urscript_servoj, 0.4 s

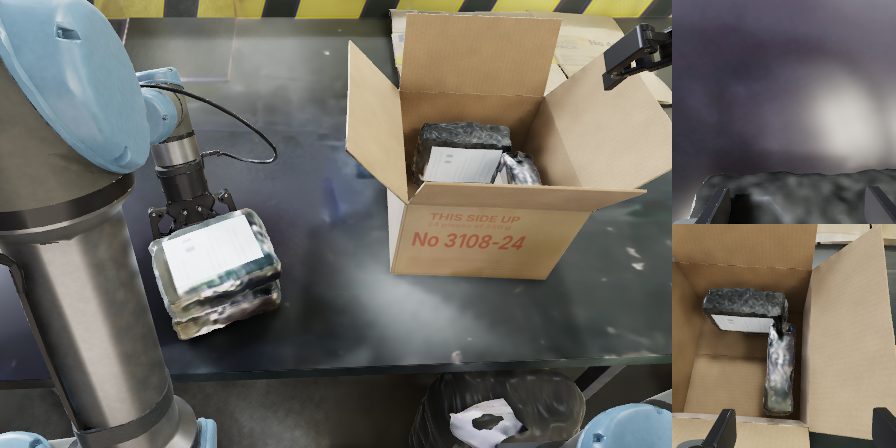R joints -73 -55 -111 -78 82 15, 378 -393 422, 48 -2 -88, -1 -100 2, 87. L joints -84 -111 -109 -80 84 -12, 425 211 34, -46 -16 -88, 33 -94 0, 87. Camera -117 18 761, 64 -5 -77, -5 -100 3
servoj([-1.2729, -0.9520, -1.9382, -1.3622, 1.4346, 0.2654]) # right
rq_move(2) # right
servoj([-1.4727, -1.9384, -1.9005, -1.3933, 1.4689, -0.2092]) # left
rq_move(2) # left

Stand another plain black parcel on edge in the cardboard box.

rq_move(1) # right
servoj([-1.4704, -1.9074, -1.9504, -1.3752, 1.4578, -0.2298]) # left
rq_move(1) # left
